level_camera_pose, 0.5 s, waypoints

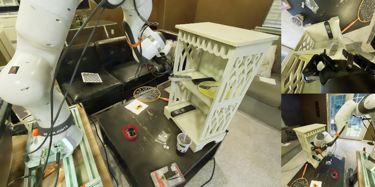R 199 432 837, 57 82 8, -14 1 99, 68. Camera 888, -1 58 81, 100 1 0
R550608459557582508486501599068

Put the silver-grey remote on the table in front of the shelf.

R556618462557582509485500599066
